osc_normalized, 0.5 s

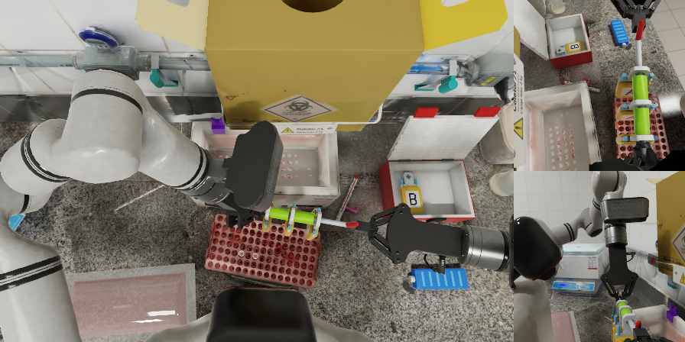R 212 -156 341, 20 95 -25, 98 -21 0, 0. L 246 9 295, -8 -39 -92, -98 20 0, 8. Camera 149 5 845, 29 0 -96, 1 -100 0

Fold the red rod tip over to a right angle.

[0.009, 0.044, 0.014, -0.003, -0.003, 0.000, 1.00, 0.000, 0.000, 0.000, 0.000, 0.000, 0.000, 1.00]
